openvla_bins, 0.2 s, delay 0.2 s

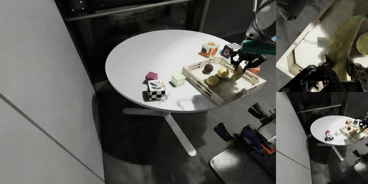R 486 -103 645, 7 70 71, -90 -27 35, 31. Camera 527, -7 -70 -71

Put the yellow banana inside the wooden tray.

130 128 128 128 130 131 1
